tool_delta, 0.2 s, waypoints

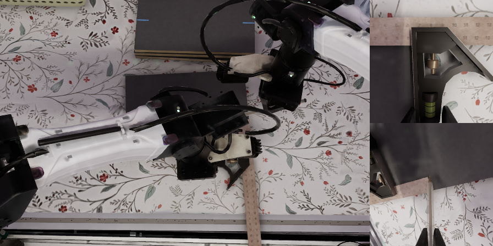R 144 800 283, -17 95 -24, 25 28 92, 7. L 27 848 194, 21 98 2, 4 1 -100, 26. Camera 875, -1 95 30, 100 1 0

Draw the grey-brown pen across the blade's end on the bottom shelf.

R498500504500500500493 L498500501500498500474
